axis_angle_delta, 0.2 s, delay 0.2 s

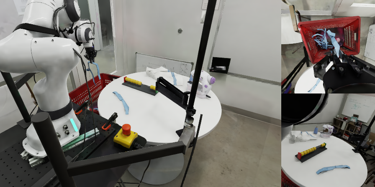R 627 480 170, 11 9 -99, 99 -1 11, 19. Camera -259 -560 687, 71 45 -54, 53 -85 0

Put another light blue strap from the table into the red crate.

position: -0.1 -0.1 -0.1; rotation: -0.76 0.42 -0.50 0.4; gripper: 5.6
